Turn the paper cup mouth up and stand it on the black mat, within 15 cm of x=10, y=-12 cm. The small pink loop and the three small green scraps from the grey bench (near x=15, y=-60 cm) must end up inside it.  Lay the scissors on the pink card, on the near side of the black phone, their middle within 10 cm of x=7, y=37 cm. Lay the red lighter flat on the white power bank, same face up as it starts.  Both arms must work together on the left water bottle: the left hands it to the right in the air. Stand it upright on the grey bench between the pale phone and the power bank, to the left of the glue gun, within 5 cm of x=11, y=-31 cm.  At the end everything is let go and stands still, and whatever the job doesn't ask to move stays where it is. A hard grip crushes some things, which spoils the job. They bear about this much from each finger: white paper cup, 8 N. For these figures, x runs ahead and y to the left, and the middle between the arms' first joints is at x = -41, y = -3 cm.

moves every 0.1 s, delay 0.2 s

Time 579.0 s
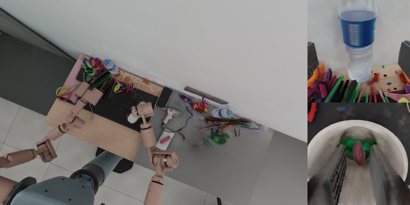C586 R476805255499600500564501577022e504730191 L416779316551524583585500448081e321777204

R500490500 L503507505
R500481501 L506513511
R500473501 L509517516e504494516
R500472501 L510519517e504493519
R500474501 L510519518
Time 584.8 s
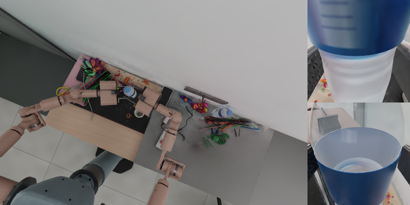C586 R461757288415521548549500587072e513744180 L466771287597525505506500400061e321740254

R500500500500500500490
R500501500500500500491
R500501500500500500491
hold
L500500500500500500522
L501500500500500500522
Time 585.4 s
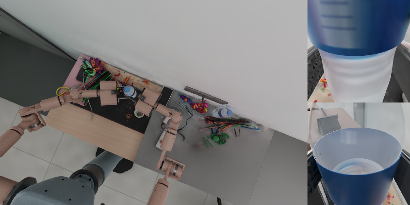C586 R461757288415521548549500587062e512744181 L466771287597525505506500400061e322740254

L500501500500500500508
hold
R506499495500501500490 L493499500
R512499489 L487497499
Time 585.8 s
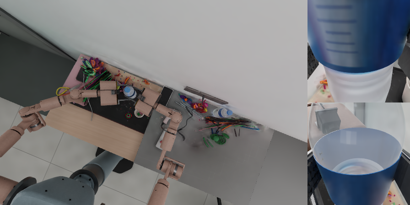C586 R461759288415522548549501587062e513745180 L467770286597524505505501400081e321740254

R523501479500503500490 L475495500
R531501472500504500490 L465493500e463504502
R535503469501504499490 L463494500e462505500
R536504469500504499490 L464494500
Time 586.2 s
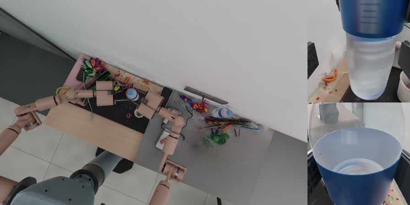C586 R467757282416521551552501586062e516750174 L460767285597524505505500400081e314740256

R536503468500504499490 L474496501
R535503468500504500490 L483499502
R534507469500504500490 L492500500
R534511470499504500490 L498501500e500508494
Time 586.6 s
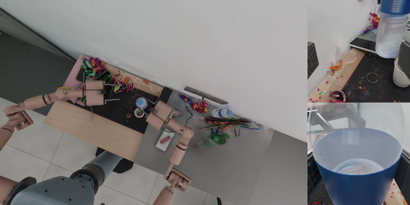C586 R482757269419521555557500582062e524757159 L447764286597524505505501400081e301740256

R533517471499503500490 Le503511493
R532521472500503499490
R528522474499504500490e502511473
R525523476499504500490e499511476
